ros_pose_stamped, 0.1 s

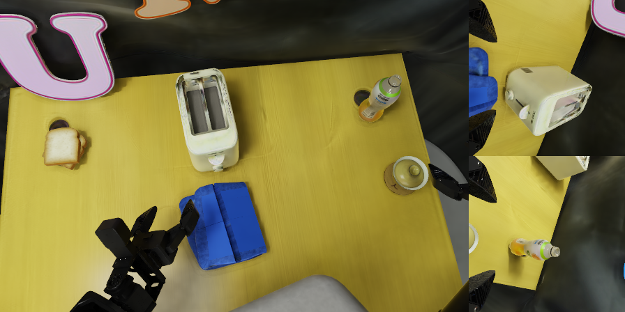R 380 -446 248, 75 30 -59, 39 -92 3, 92. L 358 146 150, 78 -28 -56, -1 -90 43, 92. Camera 186 26 1018, 29 -3 -96, -11 -99 0
right_pose: {position: {x: 0.3801, y: -0.4457, z: 0.2475}, orientation: {x: -0.872, y: -0.183, z: -0.448, w: 0.076}}
right_gripper: {position: 0.0924}
left_pose: {position: {x: 0.3577, y: 0.1460, z: 0.1496}, orientation: {x: 0.878, y: 0.089, z: 0.425, w: 0.202}}
left_gripper: {position: 0.0924}

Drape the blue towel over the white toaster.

left_pose: {position: {x: 0.3265, y: 0.1186, z: 0.1366}, orientation: {x: 0.892, y: 0.124, z: 0.377, w: 0.216}}
